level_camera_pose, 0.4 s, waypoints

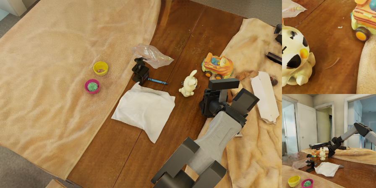R 237 739 348, -19 59 78, 98 11 16, 16. Camera 752, 0 88 47, 100 0 0
R559685337481559578598511516016

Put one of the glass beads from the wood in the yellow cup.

R552665329486554583599501517012
